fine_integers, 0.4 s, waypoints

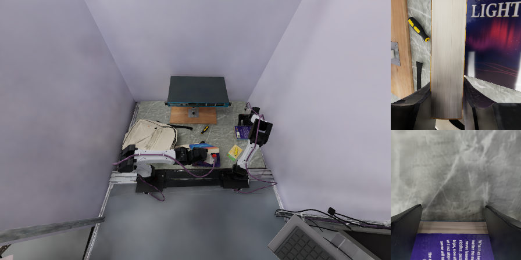R 448 -466 20, 52 1 -85, -1 -100 -2, 79. L 132 -49 175, 50 -56 -67, -81 -1 -59, 26. Camera -180 12 975, 51 -3 -86, -2 -100 3
44838,-46633,2016,-30071,235,-8423,7911,13171,-4853,17482,-18166,21870,-12707,2605

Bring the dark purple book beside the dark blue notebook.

45219,-46985,5135,-30137,670,-8715,7970,11266,-5788,18720,-12395,22058,-15382,0
